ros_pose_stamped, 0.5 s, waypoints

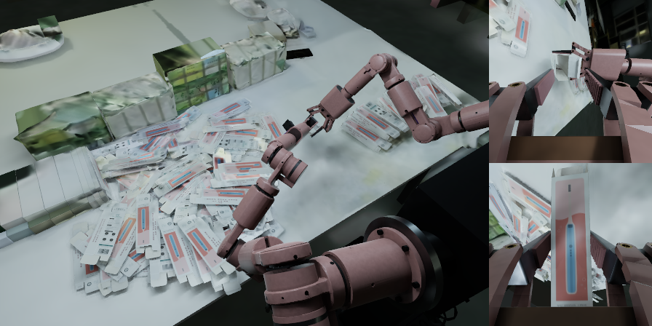R 534 -80 129, 26 45 -86, -90 -22 -38, 48. L 464 2 230, 43 -77 -47, -14 -57 81, 48. Camera -84 573 962, 55 -33 -77, -51 -86 0
right_pose: {position: {x: 0.5337, y: -0.0803, z: 0.1290}, orientation: {x: -0.779, y: 0.567, z: 0.028, w: 0.267}}
right_gripper: {position: 0.0481}
left_pose: {position: {x: 0.4640, y: 0.0021, z: 0.2300}, orientation: {x: 0.857, y: 0.038, z: 0.228, w: 0.460}}
left_gripper: {position: 0.0482}

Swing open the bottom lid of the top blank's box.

right_pose: {position: {x: 0.5342, y: -0.0793, z: 0.1316}, orientation: {x: -0.781, y: 0.564, z: 0.026, w: 0.268}}
right_gripper: {position: 0.0369}
left_pose: {position: {x: 0.4639, y: 0.0004, z: 0.2363}, orientation: {x: 0.898, y: -0.114, z: 0.295, w: 0.307}}
left_gripper: {position: 0.0621}
